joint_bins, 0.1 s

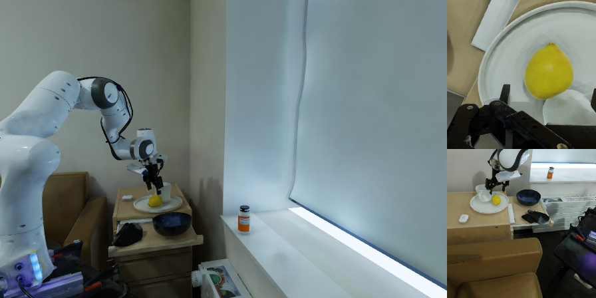R joints 22 43 1 -97 -4 151 30, 667 287 130, 18 7 -98, 10 99 9, 85. Camera -217 -859 547, 78 61 -13, 61 -79 -1

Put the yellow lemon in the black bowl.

128 128 128 128 128 128 128 255
